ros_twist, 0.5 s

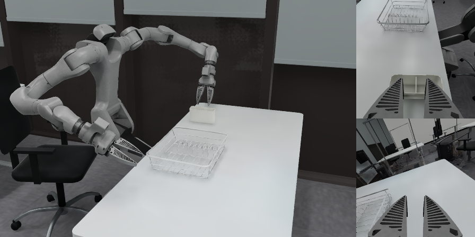R 405 -511 176, 89 12 -43, -4 -94 -33, 42. L 411 405 131, 2 -57 -82, -100 -3 0, 57. Camera 995 -1671 813, -32 88 -34, 94 34 0

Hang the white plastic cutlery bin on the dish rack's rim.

right_twist: {linear: {x: 0.000, y: 0.000, z: 0.000}, angular: {x: 0.00, y: 0.00, z: 0.00}}
right_gripper: {position: 0.044}
left_twist: {linear: {x: -0.010, y: 0.006, z: -0.001}, angular: {x: 0.00, y: 0.01, z: -0.02}}
left_gripper: {position: 0.059}
